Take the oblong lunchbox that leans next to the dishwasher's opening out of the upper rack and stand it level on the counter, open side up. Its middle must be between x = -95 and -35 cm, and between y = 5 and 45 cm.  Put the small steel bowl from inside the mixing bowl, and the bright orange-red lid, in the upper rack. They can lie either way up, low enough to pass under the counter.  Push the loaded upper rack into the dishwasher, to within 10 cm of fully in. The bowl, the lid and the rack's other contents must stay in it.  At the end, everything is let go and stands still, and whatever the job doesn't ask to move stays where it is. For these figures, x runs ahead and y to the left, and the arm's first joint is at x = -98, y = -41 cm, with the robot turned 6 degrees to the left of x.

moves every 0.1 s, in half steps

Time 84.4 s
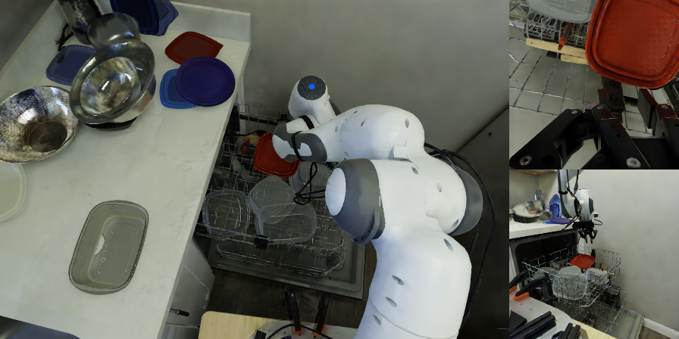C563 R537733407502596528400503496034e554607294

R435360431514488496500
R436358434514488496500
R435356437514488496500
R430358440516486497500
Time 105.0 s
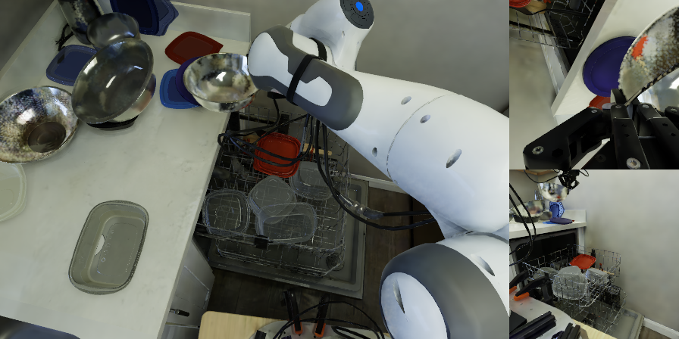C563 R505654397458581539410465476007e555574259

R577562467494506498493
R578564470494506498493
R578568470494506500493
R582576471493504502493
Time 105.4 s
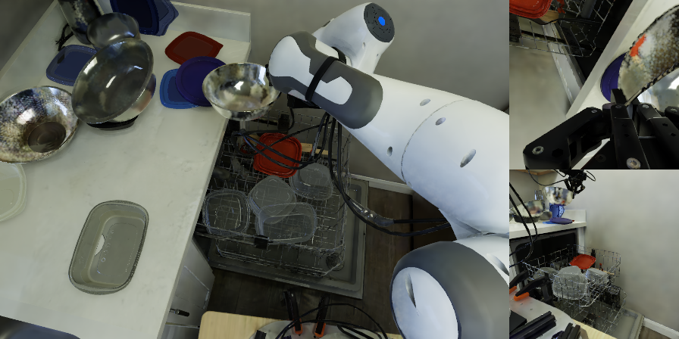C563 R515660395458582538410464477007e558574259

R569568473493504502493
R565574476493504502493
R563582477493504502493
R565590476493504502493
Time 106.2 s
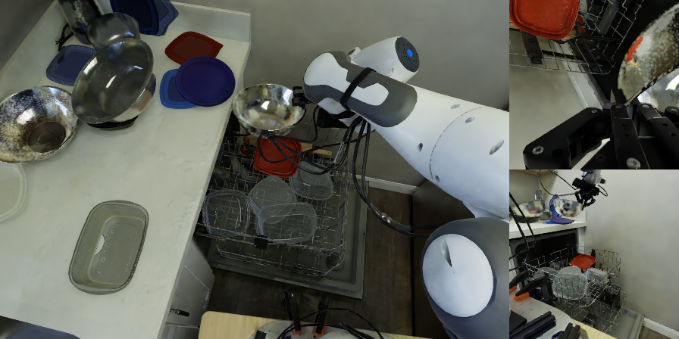C563 R531679393455582535411460478007e568579263

R531588483496506499493
R524594487
R519600488
R517610489
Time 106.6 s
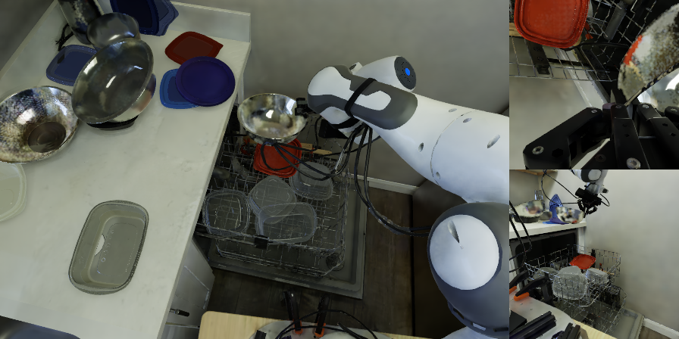C563 R534690394454582535411459479007e572584268

R513594486
R511598487
R508600488
R508608490
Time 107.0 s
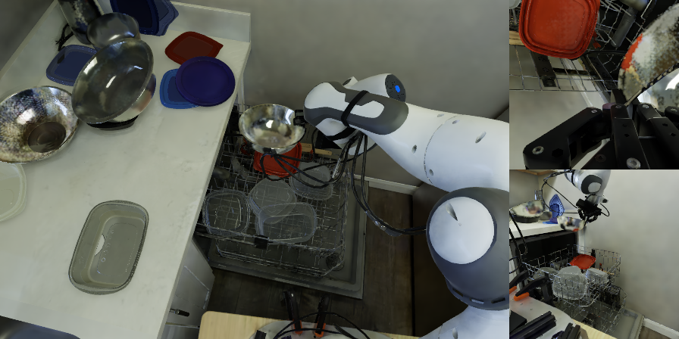C563 R534701394454582534411459479007e575589273

R505590491
R504592493
R505592498
R506600500
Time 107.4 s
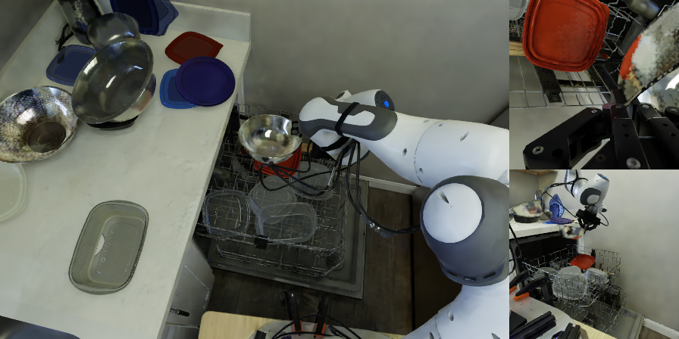C563 R533716394455582534411459480007e577596279

R506584500
R497586501
R490588503
R485594506
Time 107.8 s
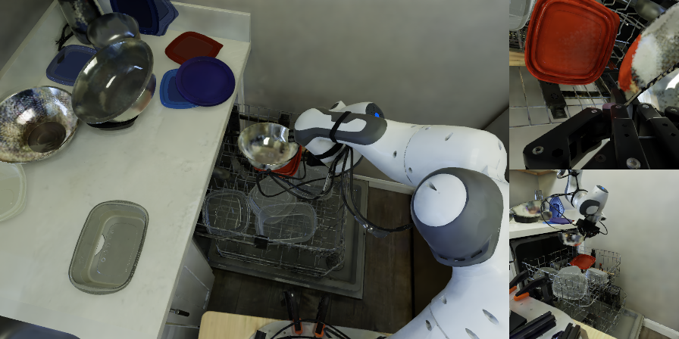C563 R532728394455583534411459480007e579604285

R488578504
R474574508
R463570510
R451572515
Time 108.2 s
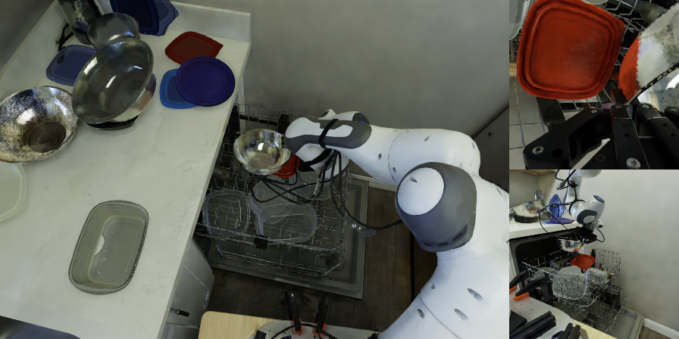C563 R527738396455583534411459480007e577612291

R458558511
R449552512
R444544515
R435542518
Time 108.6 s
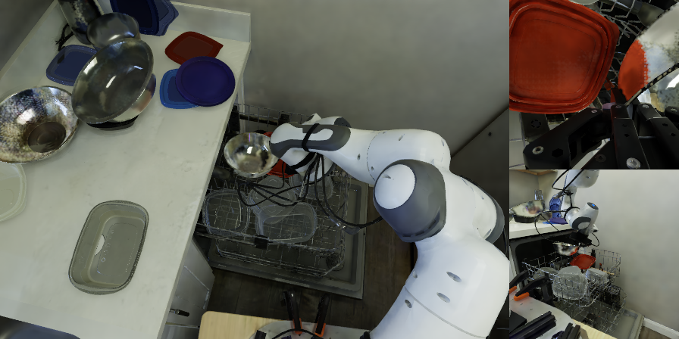C563 R519745397454583533411460478007e573618295

R449534514
R444538515498506499493
R442542516498508499493
R439546517498508499493
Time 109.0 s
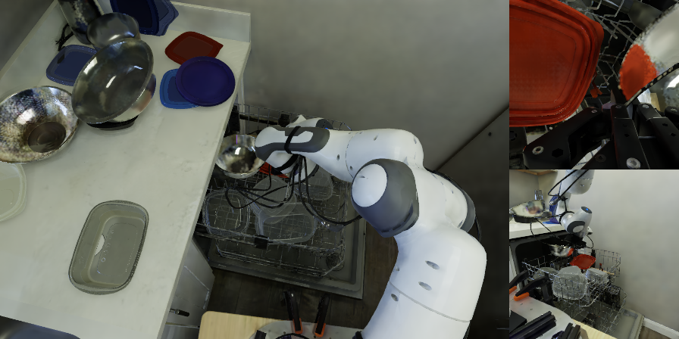C563 R507751400454583533411460477007e565624300

R454558516498508499493
R471564511498508499493
R490564509498508499493
R504554508500510500493
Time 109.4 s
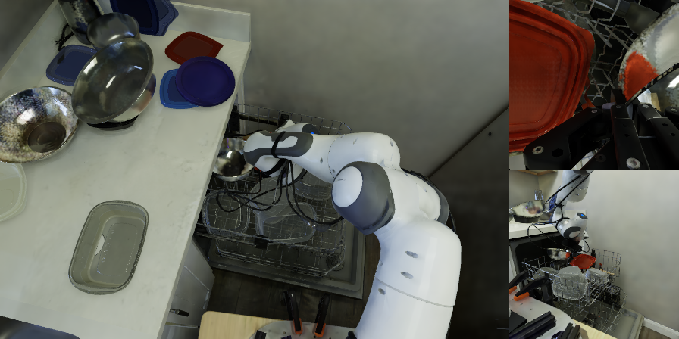C563 R500760401454583532411460477007e560632303

R511544506501508498493
R509534505501506498493
R508528503
R506522502
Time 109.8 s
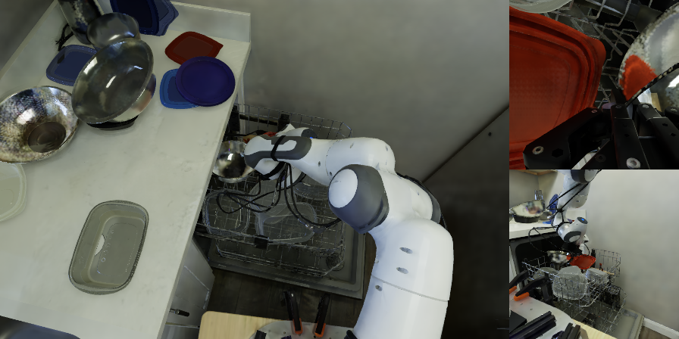C563 R501765401454583533411459479007e560637304

R506518502
R506518500
R506518500
R507516498
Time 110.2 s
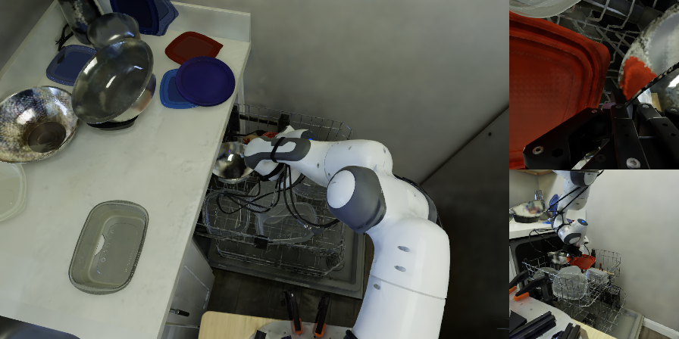C563 R501768402454583533411459479007e559639304

R507512498
R507508498501502496519
R506504500501502496519
R507502498501502496518
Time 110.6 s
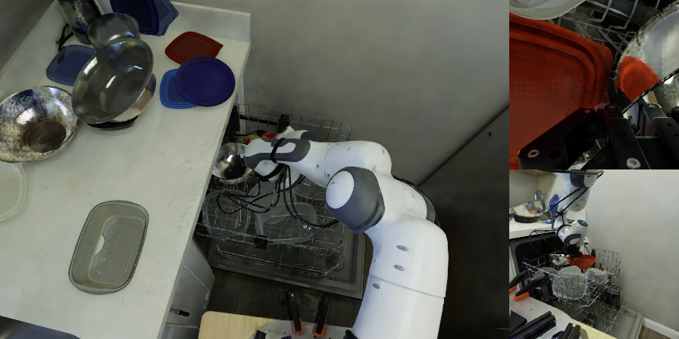C563 R501769402454583533411459480021e559640304

R506502496501502496509
R506504494
R506504494
R505504491
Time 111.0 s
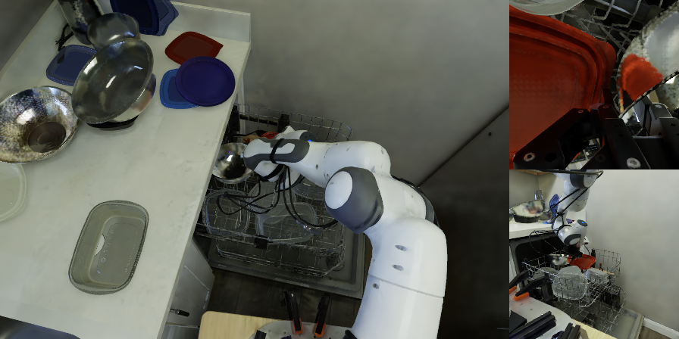C563 R501769403455583534411460479026e559640304

R503502491
R501500492
R500498494
R501496496
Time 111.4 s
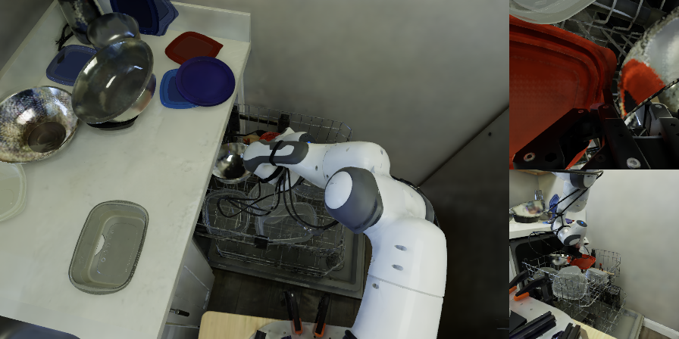C563 R501770402456583534410460480026e559640304

R501496498
R503494499
R503494499
R503494499
R503494499
R503496499
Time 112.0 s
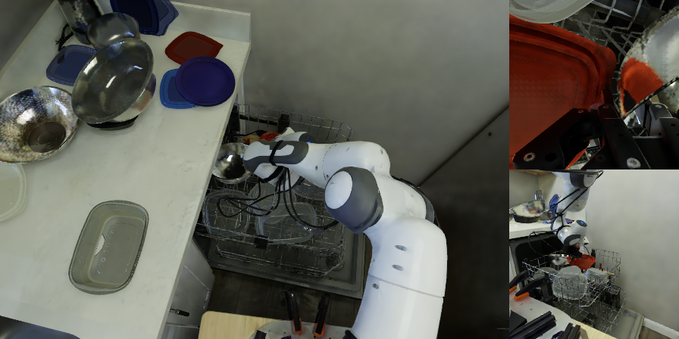C563 R501769402456583534410460480026e559640304

hold
hold
hold
hold
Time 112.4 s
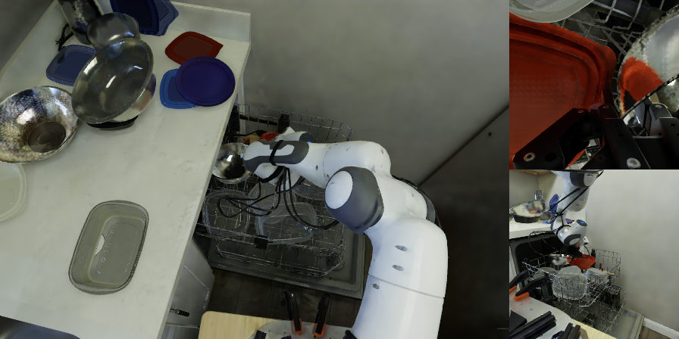C563 R502769402456583534410461480026e559639304

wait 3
R509456492
R520414486
R543402474497502503500
R561406464494502504500
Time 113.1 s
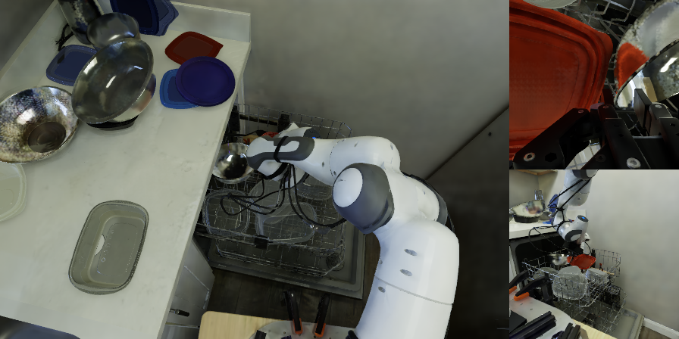C563 R506760401456583535410461481026e563633303

R572426455491504508500
R579456449489504509495
R581476448488504511495
R580488451488504511500
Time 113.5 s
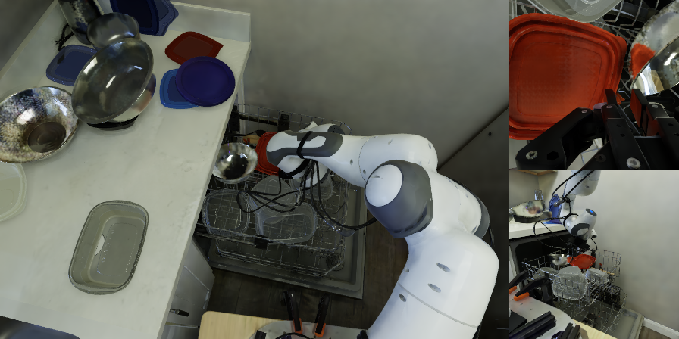C563 R518754396456584532410458486021e571624298

R552490467492500510500
R550490471492498510500
R551488473494498511500
R562486473492500510500
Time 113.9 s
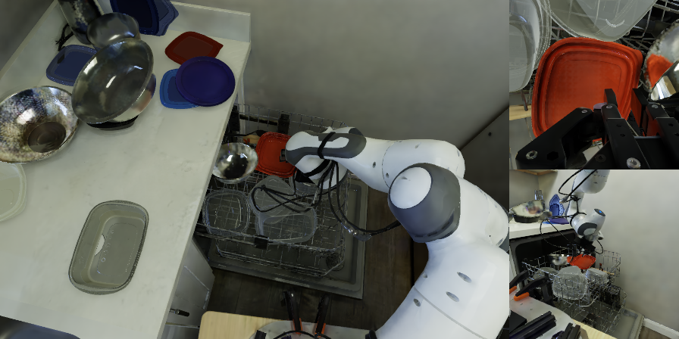C563 R530754390453584528412454492021e580622294

R549486481495500509500
R553484480497500509493
R556484477496500511493
R566484474494500513500
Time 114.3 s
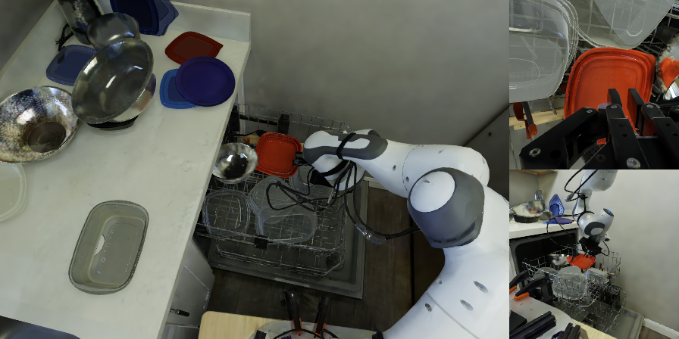C563 R541754386452584526413451496014e586620289

R548484483496498511500
R555484483496500511500
R556482483496500511500
R564482480496500511500
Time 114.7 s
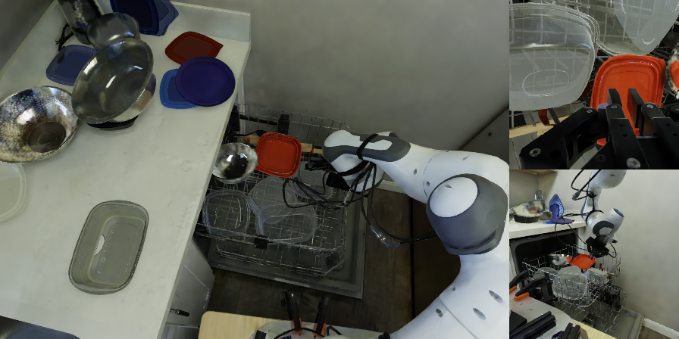C563 R551754381449583522415448500014e592619285

R549484487499500510500
R555484487499500510494
R560486487496500511494
R571486484496502511500
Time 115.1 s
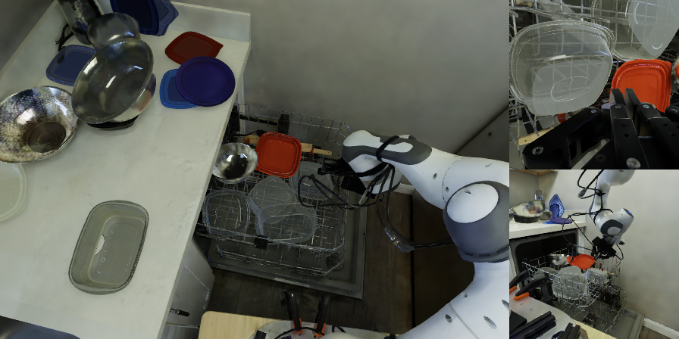C563 R561753377447582520417445505008e597618281

R557486494499500510500
R561486495499502510500
R565486495498502512500
R575488492496502511500
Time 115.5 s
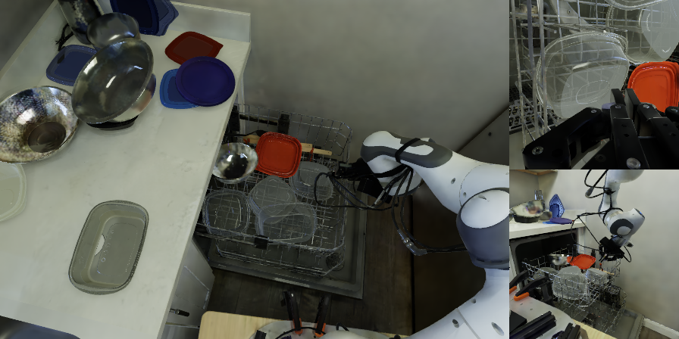C563 R570753373445581518418443509008e600617278

R557488500499500510500
R561488500501502511494
R564488499500502513494
R576490494497502514500
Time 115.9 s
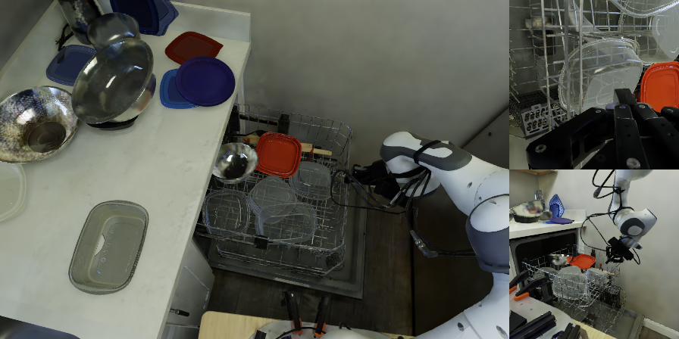C563 R582752368442580515421441514001e603618274

R576512494497502514500
R572536499497504514500
R547542510500502513500
R514560522504500512490
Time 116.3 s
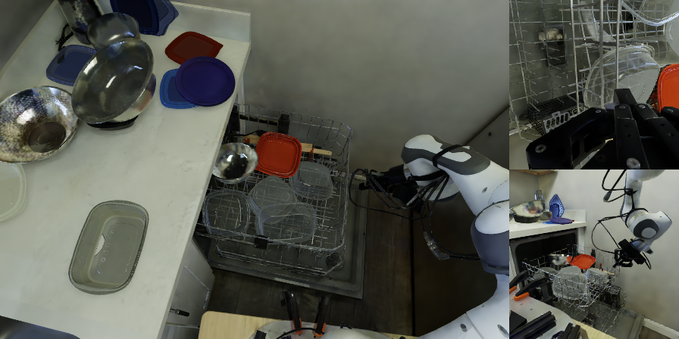C563 R593754363440579512423439520001e605620273

R491568533508498509498
R479570535508498507498
R483556537509496505500
R487550538510496501500
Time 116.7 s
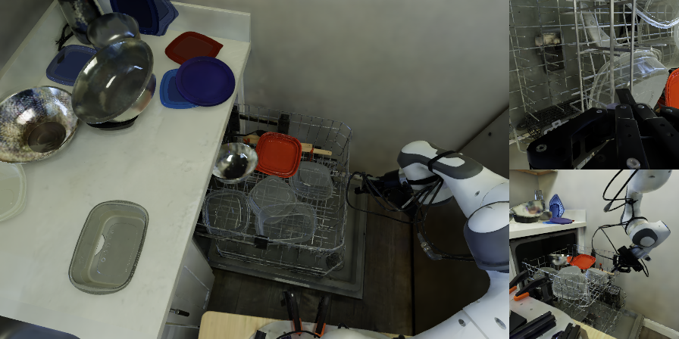C563 R591762363437577511426436521000e607627275

R493544538511496499500
R494540536511498499500
R494540536511498499500
R495538534511498499500
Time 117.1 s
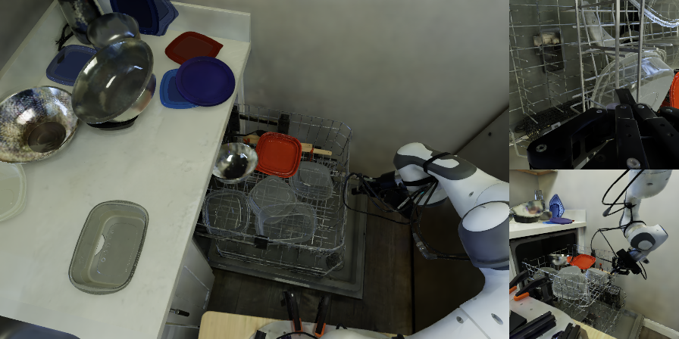C563 R589766363437577512426436521000e607630276

R497538535511498499500
R497536533509498499500
R497536533509496499500
R497532533509496499500
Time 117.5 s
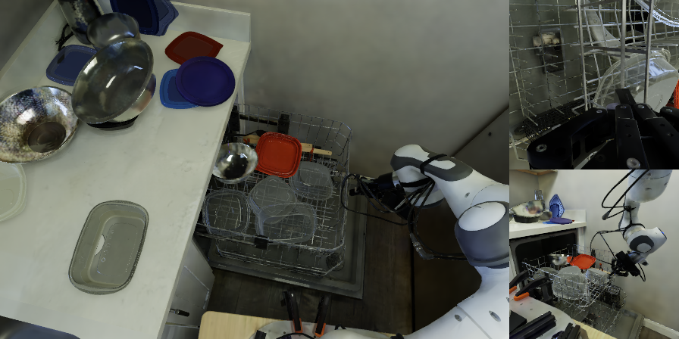C563 R588768364437577512426436521000e607632276

R500526532510496497500
R500522530510498497500
R503518528511498498500
R503518528509498499500
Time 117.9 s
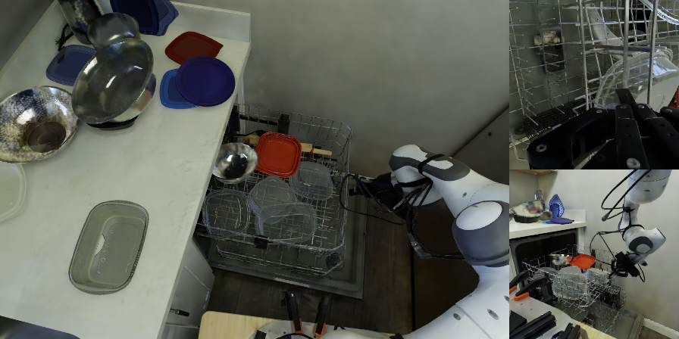C563 R588770364437577512426436521000e606634277

R501518528509496499500
R500516525508498501500
R500512519506498500500
R500508513
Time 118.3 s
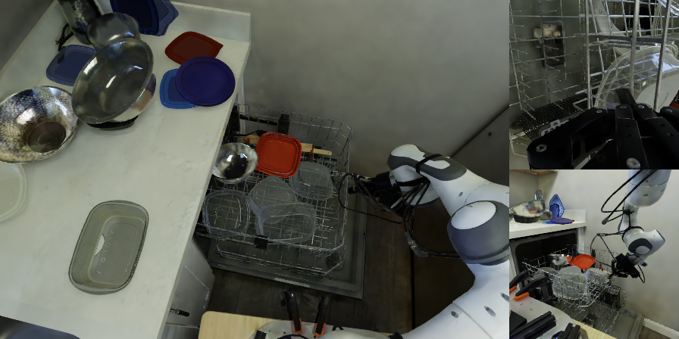C563 R588772367437577513425436517000e606636278

R500500506
R501496503
R500492500
R498492499
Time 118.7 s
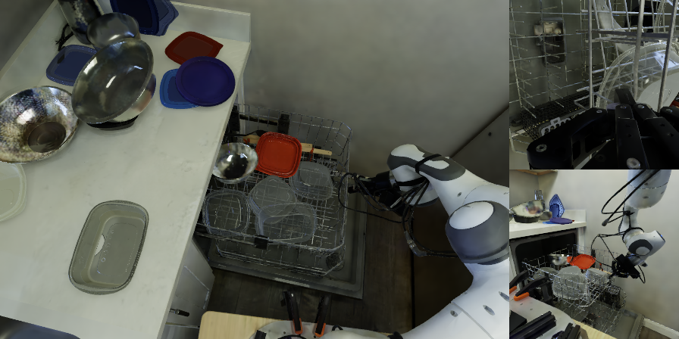C563 R589773368438577514425436517000e606637278

R496494499
R496494499
R496494499
R496494499
R497494497
R497494497
R498496495
R499496496
R499496496
R499496496
R499496496
R499496496
